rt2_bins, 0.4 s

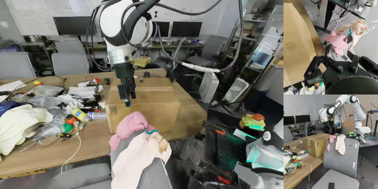R 555 97 431, -30 15 -94, -30 92 24, 77. Camera 336 431 764, 37 -72 -59, -88 -47 3

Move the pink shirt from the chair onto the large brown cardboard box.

0 142 150 110 131 130 130 15
